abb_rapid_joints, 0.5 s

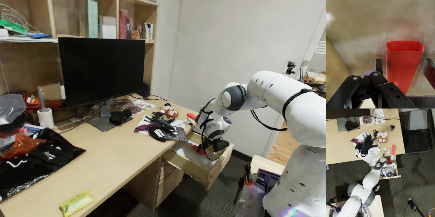R joints -42 85 -6 -70 75 165 -94, 515 450 -193, 12 35 -93, -95 32 0, 57. Camera -580 163 603, 78 47 -42, 55 -83 11
MoveAbsJ [-41.6,85.1,-5.8,-69.6,75.5,165.4,-93.7], vmax, fine, tool0;
g_MoveTo 56.7;

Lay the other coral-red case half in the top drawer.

MoveAbsJ [-42.5,74.7,-4.7,-80.5,76.6,165.7,-96.7], vmax, fine, tool0;
g_MoveTo 56.6;
